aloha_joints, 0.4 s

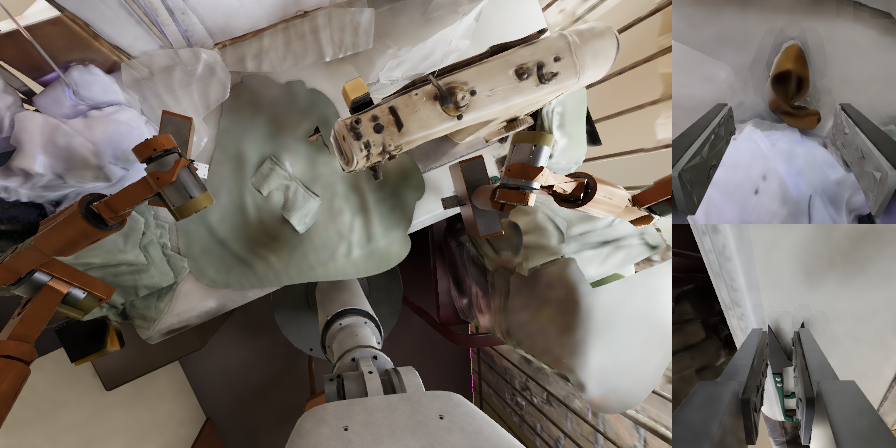R joints 137 -72 -139 -107 49 121 -29, 295 -278 39, 5 -24 -97, 97 23 -1, 9. L joints 57 82 -45 -103 -24 124 40, 393 355 70, 9 34 -94, -97 24 -1, 44. Camera 276 73 680, -4 -7 -100, -6 -100 8
[0.987, 1.426, -0.783, -1.805, -0.417, 2.158, 0.699, 0.52, 2.396, -1.261, -2.421, -1.866, 0.860, 2.108, -0.498, 0.11]

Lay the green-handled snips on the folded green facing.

[0.987, 1.426, -0.783, -1.805, -0.417, 2.158, 0.699, 0.52, 2.398, -1.214, -2.421, -1.900, 0.883, 2.092, -0.553, 0.54]
